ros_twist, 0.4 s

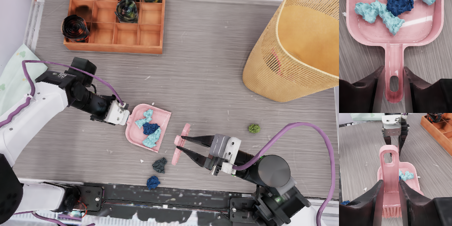R 187 -32 216, 30 95 -7, 95 -30 0, 22. L 267 171 50, -17 -65 -74, -97 25 0, 25. Camera 161 -1 751, 18 1 -98, 7 -100 0

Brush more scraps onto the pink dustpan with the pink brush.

right_twist: {linear: {x: -0.076, y: -0.022, z: -0.002}, angular: {x: 0.02, y: 0.00, z: 0.04}}
right_gripper: {position: 0.000}
left_twist: {linear: {x: 0.004, y: -0.007, z: 0.095}, angular: {x: -0.37, y: 0.09, z: 0.14}}
left_gripper: {position: 0.000}
